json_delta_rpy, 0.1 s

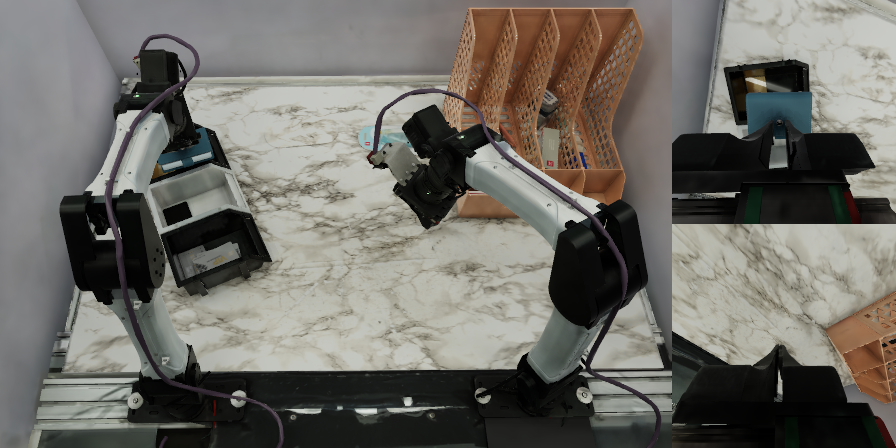R 304 -129 113, 17 22 -96, 80 -60 0, 3. L 466 343 151, 57 20 -80, 33 -94 0, 19. Camera -170 43 955, 49 0 -87, -1 -100 0

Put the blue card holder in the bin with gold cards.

{"right": {"grip": 0.04}, "left": {"position": {"x": 4.8, "y": 4.6, "z": 0.4}, "rotation": {"roll": 0.0, "pitch": 0.0, "yaw": 0.8}, "grip": 0.00}}
